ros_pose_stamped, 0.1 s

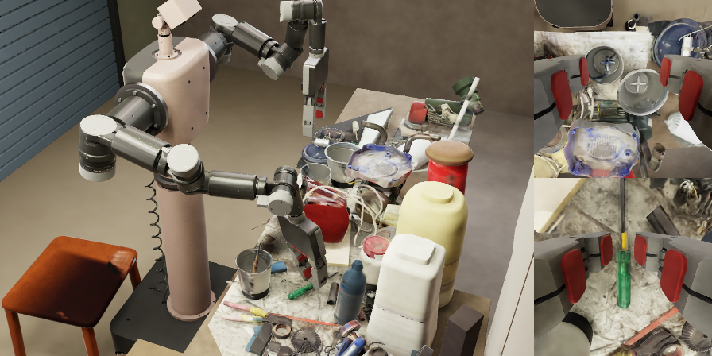R 549 -222 25, 17 18 -97, 82 -57 4, 35. L 390 278 254, -1 6 -100, 6 100 6, 100. Camera 883 -1532 1310, -29 77 -56, 94 35 0
right_pose: {position: {x: 0.5492, y: -0.2220, z: 0.0250}, orientation: {x: -0.878, y: -0.463, z: -0.118, w: 0.041}}
right_gripper: {position: 0.0346}
left_pose: {position: {x: 0.3897, y: 0.2775, z: 0.2537}, orientation: {x: -0.030, y: -0.999, z: -0.029, w: 0.003}}
left_gripper: {position: 0.1005}

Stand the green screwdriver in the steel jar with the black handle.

right_pose: {position: {x: 0.5493, y: -0.2230, z: 0.0231}, orientation: {x: -0.878, y: -0.461, z: -0.118, w: 0.041}}
right_gripper: {position: 0.0362}
left_pose: {position: {x: 0.3898, y: 0.2775, z: 0.2536}, orientation: {x: -0.030, y: -0.999, z: -0.029, w: 0.004}}
left_gripper: {position: 0.1002}
